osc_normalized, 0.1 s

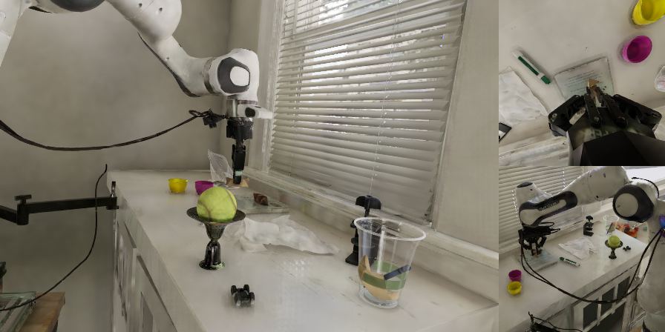R 556 312 75, 2 -2 -100, 17 99 -1, 20. Camera 317 -591 241, 29 95 -13, 96 -28 9

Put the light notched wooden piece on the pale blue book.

[-0.003, -0.003, -0.051, -0.001, 0.005, -0.006, 1.00]
